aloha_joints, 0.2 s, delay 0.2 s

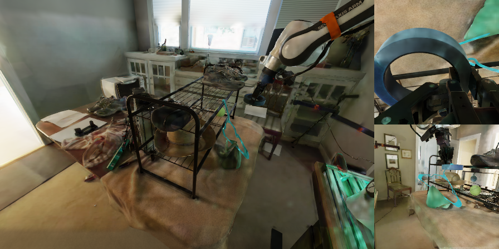R joints -4 -9 -24 -140 2 148 -25, 476 -240 311, 27 -4 -96, 10 100 -1, 18. Camera 403 548 591, 43 -74 -52, -85 -52 2
[-0.073, -0.153, -0.419, -2.449, 0.040, 2.585, -0.430, 0.20]

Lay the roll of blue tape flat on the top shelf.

[-0.073, -0.283, -0.276, -2.385, -0.049, 2.375, -0.198, 0.00]
